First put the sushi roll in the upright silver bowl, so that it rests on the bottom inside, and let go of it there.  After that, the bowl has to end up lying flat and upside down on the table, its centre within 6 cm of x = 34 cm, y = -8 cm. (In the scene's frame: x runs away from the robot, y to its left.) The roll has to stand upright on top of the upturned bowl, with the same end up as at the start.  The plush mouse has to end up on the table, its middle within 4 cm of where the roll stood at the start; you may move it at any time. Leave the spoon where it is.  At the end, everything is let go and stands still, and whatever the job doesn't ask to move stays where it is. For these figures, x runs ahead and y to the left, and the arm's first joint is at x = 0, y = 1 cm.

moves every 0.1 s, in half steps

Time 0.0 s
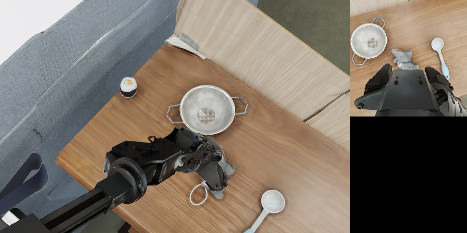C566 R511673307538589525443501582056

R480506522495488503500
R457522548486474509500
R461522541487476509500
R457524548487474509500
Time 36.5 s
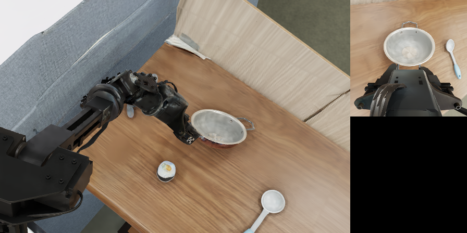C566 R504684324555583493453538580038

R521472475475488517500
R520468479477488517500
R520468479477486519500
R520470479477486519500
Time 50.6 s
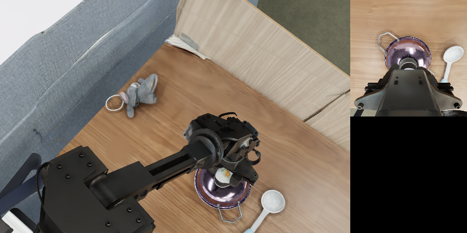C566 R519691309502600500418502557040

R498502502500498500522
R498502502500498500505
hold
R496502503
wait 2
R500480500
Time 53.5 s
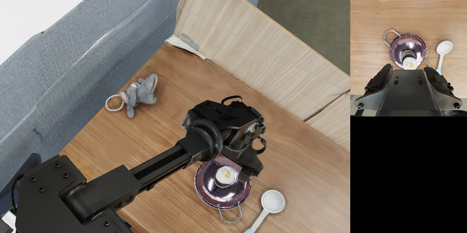C566 R518680309501600499418501557053

done
